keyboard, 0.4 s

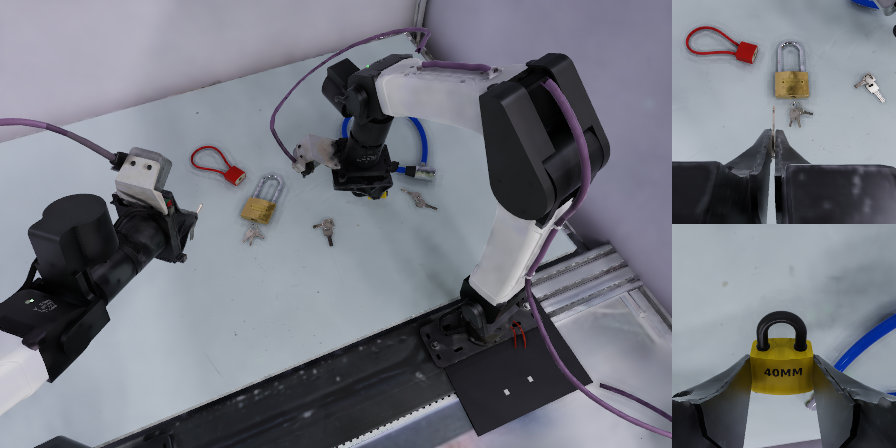R 56 633 465, -16 99 3, -15 -5 99, 43. L -226 524 332, 29 36 89, 95 0 -30, 1. Camera 700, -1 86 51, 100 1 0

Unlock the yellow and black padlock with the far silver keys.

R> a27 r9 s6 i3 e14 j8 x43 L> x1
